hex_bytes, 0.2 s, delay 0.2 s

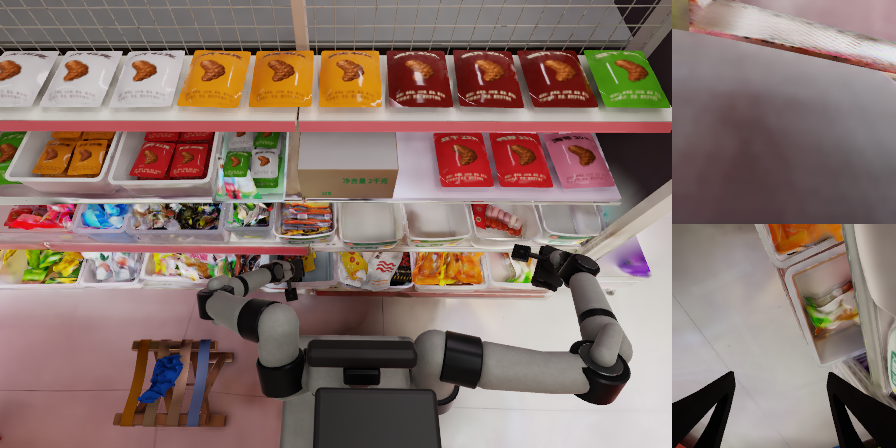R 577 1052 395, 4 99 11, 41 -12 90, 69. L -192 1359 530, -2 92 38, -99 5 -16, 68. Camera 1592, -1 88 47, 100 1 0

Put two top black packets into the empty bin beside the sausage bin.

80080080080080080039F7F98007F58037F87F5B54
